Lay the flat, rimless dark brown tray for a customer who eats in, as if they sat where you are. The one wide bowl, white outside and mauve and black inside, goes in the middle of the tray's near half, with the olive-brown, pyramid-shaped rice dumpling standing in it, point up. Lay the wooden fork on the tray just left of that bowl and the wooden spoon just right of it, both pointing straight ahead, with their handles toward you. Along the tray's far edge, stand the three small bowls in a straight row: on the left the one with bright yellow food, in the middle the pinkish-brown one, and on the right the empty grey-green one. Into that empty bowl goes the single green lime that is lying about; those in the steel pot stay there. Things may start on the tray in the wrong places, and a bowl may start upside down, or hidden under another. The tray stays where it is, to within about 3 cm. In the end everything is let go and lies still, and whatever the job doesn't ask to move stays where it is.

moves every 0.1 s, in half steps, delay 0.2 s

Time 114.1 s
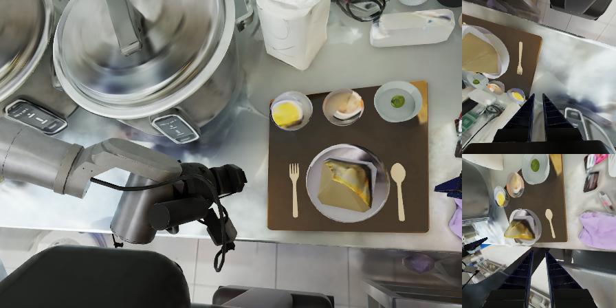C569 R558668278453585522582552474026e574595207 L465680288525595520407529479019e392578281

hold
hold
hold
hold
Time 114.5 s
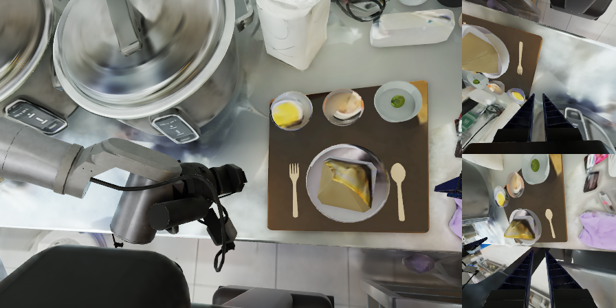C569 R558668278453585522582552474026e574595207 L465680288525595520407529479019e391578281

hold
hold
hold
hold
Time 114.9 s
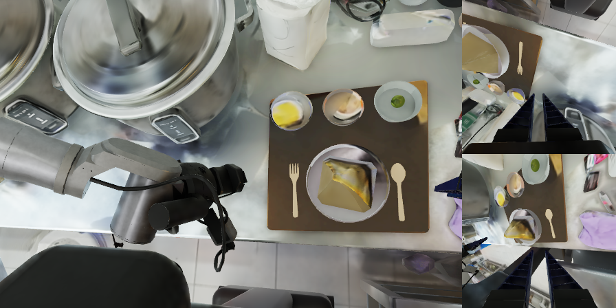C569 R558668278453585522582552474026e574595207 L465680288525595520407529479019e391578281

hold
hold
hold
hold
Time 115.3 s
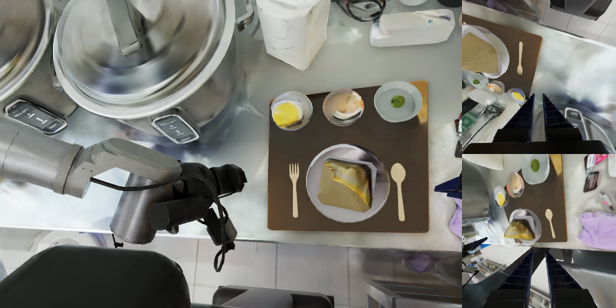C569 R558668278453585522582552474026e574595207 L465680288525595520407529479019e391578281

done
